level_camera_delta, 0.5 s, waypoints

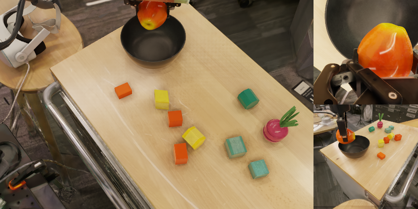R -10 620 599, -1 100 3, -100 -1 3, 72. Camera 726, 0 88 48, 100 0 0

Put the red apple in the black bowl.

R499498504497504499460
